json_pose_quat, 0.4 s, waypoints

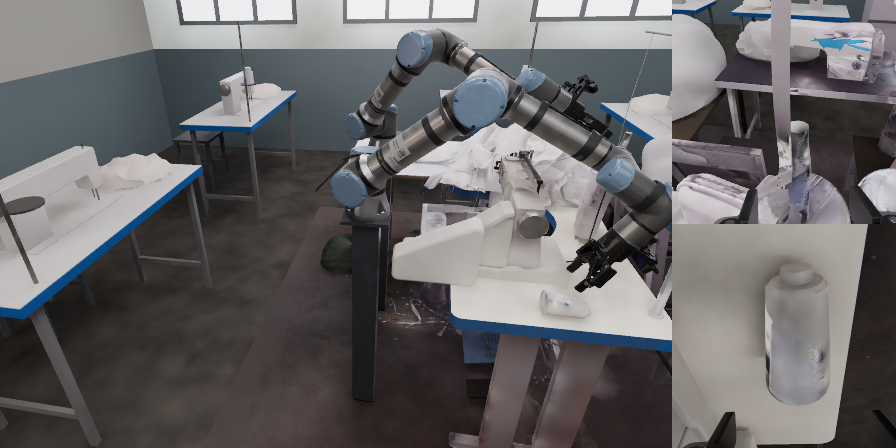R 585 -577 118, -52 3 -85, -6 -100 0, 87. L 716 -175 409, 85 13 -52, 17 -98 3, 65. Camera 144 -1607 812, -17 86 -48, 98 18 -2
{"right": {"position": [0.585, -0.577, 0.118], "rotation": [0.008, -0.962, 0.027, 0.270], "gripper": 0.087}, "left": {"position": [0.716, -0.175, 0.409], "rotation": [0.030, -0.867, -0.082, -0.490], "gripper": 0.065}}

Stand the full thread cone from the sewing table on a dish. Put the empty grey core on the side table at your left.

{"right": {"position": [0.589, -0.577, 0.028], "rotation": [0.003, -0.962, 0.014, 0.271], "gripper": 0.088}, "left": {"position": [0.787, -0.164, 0.363], "rotation": [0.026, -0.870, -0.084, -0.484]}}
